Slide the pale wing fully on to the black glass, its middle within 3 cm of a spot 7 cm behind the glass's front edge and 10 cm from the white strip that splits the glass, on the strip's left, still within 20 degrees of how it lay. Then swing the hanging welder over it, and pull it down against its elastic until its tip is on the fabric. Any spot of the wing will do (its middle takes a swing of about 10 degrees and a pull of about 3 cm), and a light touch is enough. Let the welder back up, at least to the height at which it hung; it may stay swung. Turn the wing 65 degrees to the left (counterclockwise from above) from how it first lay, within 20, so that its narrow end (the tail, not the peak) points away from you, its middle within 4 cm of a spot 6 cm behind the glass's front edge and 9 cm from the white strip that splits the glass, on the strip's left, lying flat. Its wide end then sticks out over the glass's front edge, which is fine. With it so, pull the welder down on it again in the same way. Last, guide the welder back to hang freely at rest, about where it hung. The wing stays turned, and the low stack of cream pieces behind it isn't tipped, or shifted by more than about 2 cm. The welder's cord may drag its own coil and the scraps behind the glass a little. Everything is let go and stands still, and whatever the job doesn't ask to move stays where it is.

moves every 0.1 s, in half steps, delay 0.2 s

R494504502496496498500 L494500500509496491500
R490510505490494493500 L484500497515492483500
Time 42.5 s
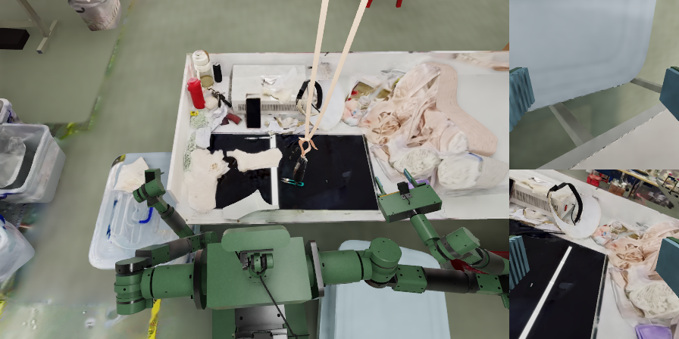C561 R619710356493532594594471517086e696723276 L395791390495582557496442582086e440800323

R475522512481486489500 L471498492532484468500e488522469
R465532515475478486500e494436469 L459494489545478455500e490532445
R457538517471474486500e493430483 L453494480551476456500
R452540519469470488500 L453490478555474458500
R448546522467468489500 L459486465555478468500e530532388
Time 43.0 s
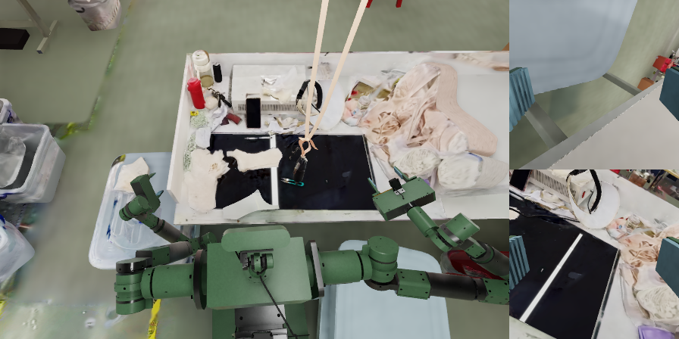C561 R612714358484545588588466534086e695714270 L388790389505562578468427560086e441803315

R446546522468468494500e485408513 L461482455554482478500e528532370
R444546520472468498500 L471476436546494495500
R442550522472466500500 L482462422543504509500
R440552524476466504500 L489452403536516529500
R440550524479468508500 L504446390529528544500
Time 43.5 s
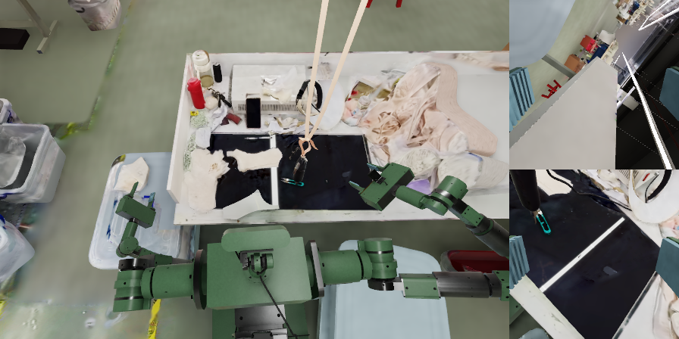C561 R595725365461568562566474570086e692692276 L378782375503511599448415511086e442811281

R436552523481468513500 L511438384514540555500e348520338
R436554523483470517500 L517434385502548560500e304504355
R436556523487476519500 L524434399486554559500
R438556523490480521500 L525434414472556556500
R440554524496482524500 L529442430460554551500
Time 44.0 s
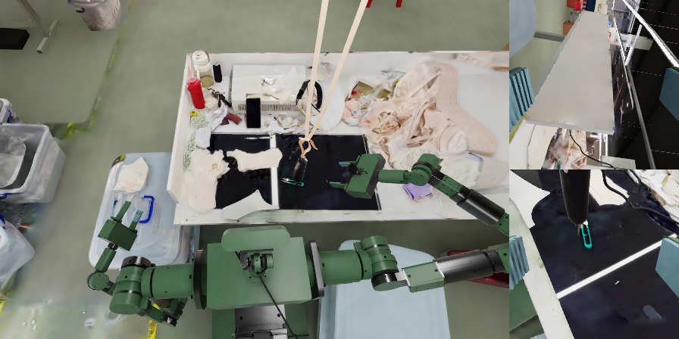C561 R579735371440569539546490588086e690684292 L380766349532506595490401510086e412812250

R442552522498488526500 L532448446450552546500
R453546517498494524500 L541456463444550546500
R461540515501496520500 L548462472442546546500
R475530510501500512500 L561474485446542548500
R488522503499502508500 L571480495450540548500
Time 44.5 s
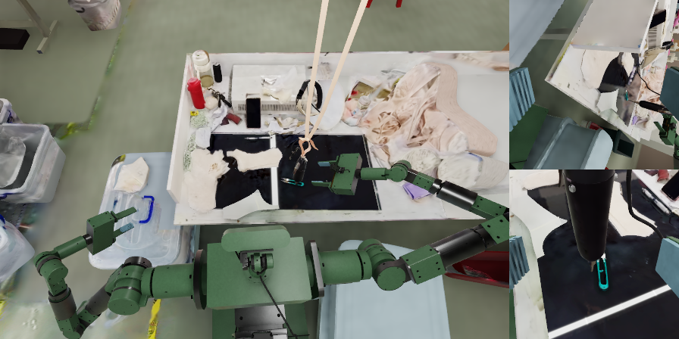C561 R564746377422554530535498594086e689689309 L390752334557558558541419542086e342776246

R494510500 L582490504459540545500
R500508498 L587498511467540544500
R502504500 L601508518479546543495
R502504500 L611516522489552539495
R502504498 L618526525500560532495
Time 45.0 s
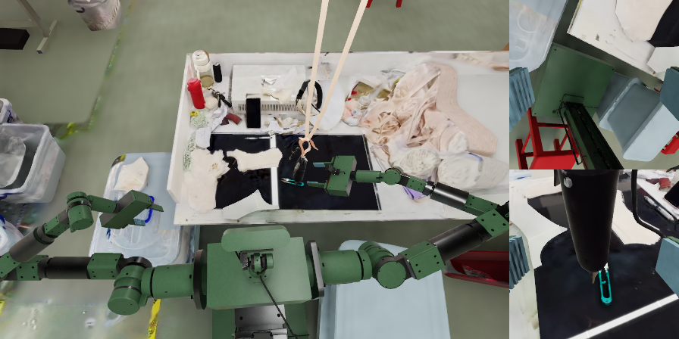C561 R560749378419550531535499594086e689693313 L411749335538592511582461542085e319706283

R504504498 L626530529508568527500
L624532533511576519495
L624534537511580515500
L617534539510580507500
L611534538506582500500
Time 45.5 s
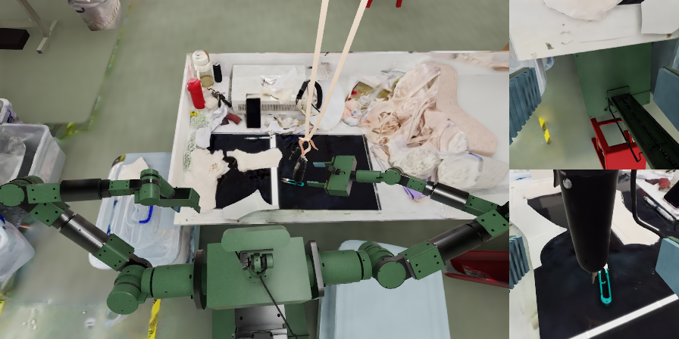C561 R561749378419549531535499594086e689693313 L444754343517599499597483484077e351666324

L607536540504582494495
L605540540505582490495
L602544536507578484495
L604550536507578481500
L606556536512576479500
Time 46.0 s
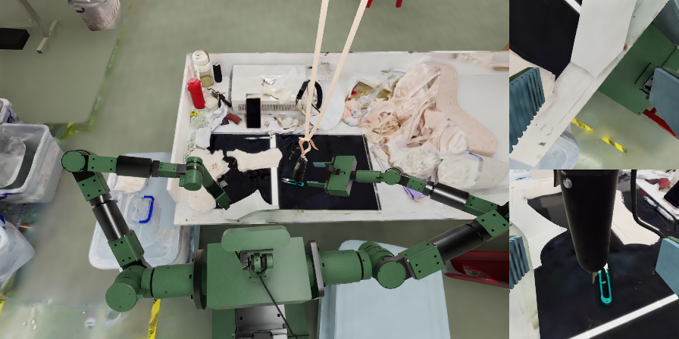C561 R561749378419549531535499594086e689693313 L476764356521598494551484416070e379676352

L606562534516574475500
L590558525518564477495
L582552524518556479495
L557538514513538487500
L532524504506520494500
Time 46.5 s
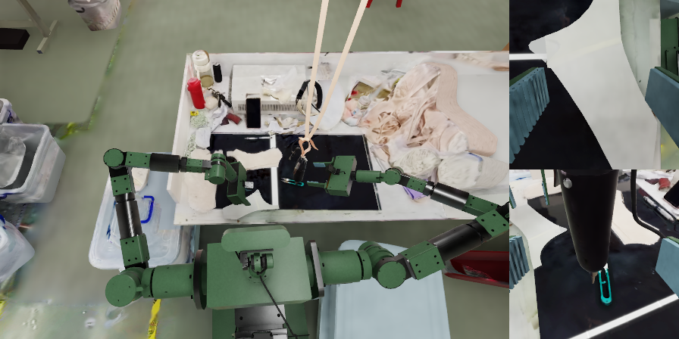C561 R561749378419549531535499594086e689693313 L499777365534593491492493401065e391695364

L514510501504512496500
L504504498
hold
hold
hold
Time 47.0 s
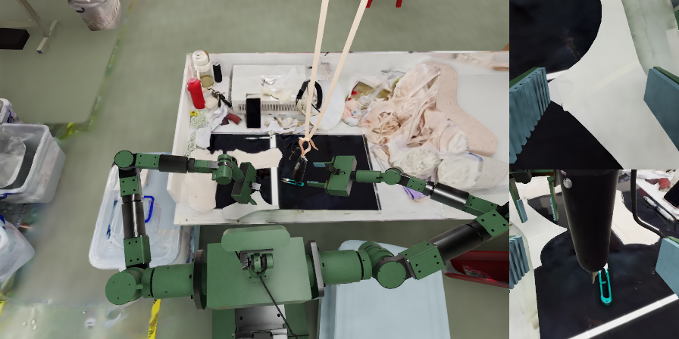C561 R561749378419549531535499594086e688692316 L505780367538592491477500403065e395702367

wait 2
R488506505 L502508500
R475510508 L502514498
R459518513498500498488 L502522498
R449522516498500498488 L502530500
R451522514500498500489 L500528498498498502500
R455520511500498500492 L500524498
R469514508500498500495 L500520500
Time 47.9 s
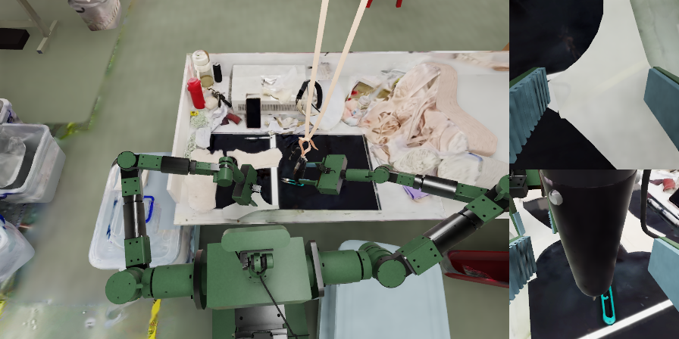C561 R551752381419550531535500594074e682687325 L506785367538592491477500403065e396705367

R482508505 L500518500
R492504501500500500460 L500514500
R498502500500500500460 L500514498
R500500500500500500460 L500508506500502500500
R500500500500500500461 L499504516
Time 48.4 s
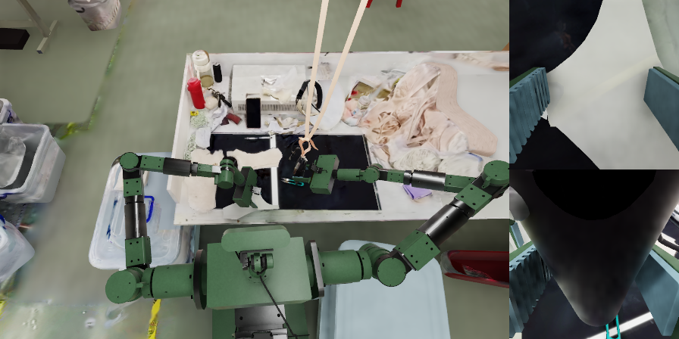C561 R546755383419550530535500594046e677685334 L506790367538592491478499403064e397707368

R500500500500500500461 L498504532500506500500
R500500500500500500461 L497502546502508500500
L494504548500506500500
L494504548500508502500
L495504536500506502500
